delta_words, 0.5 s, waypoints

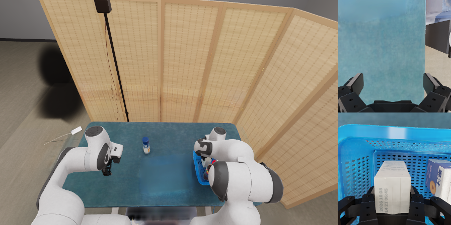R 313 1041 542, -2 100 -2, 100 2 10, 37. L -293 857 391, 0 100 0, -4 0 -100, 85. Camera 1155, 3 72 69, 100 -3 0

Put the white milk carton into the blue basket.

R right 3 down 25 away 3 tipaway 1 cw 2 tipright 1 close 37 L right 0
